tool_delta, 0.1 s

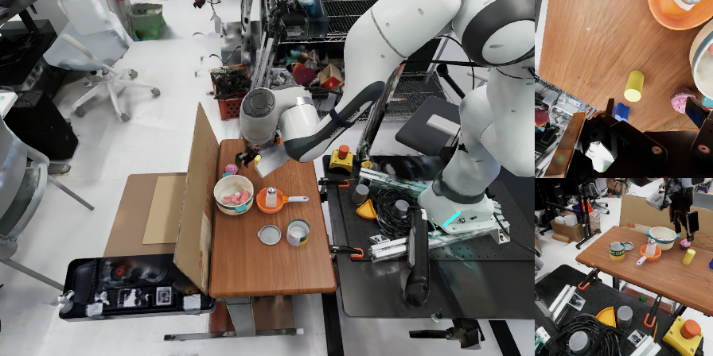R -33 714 660, -5 92 39, -80 20 -57, 88. Camera 824, 0 78 63, 100 0 0

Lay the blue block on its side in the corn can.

R441477550507484546500
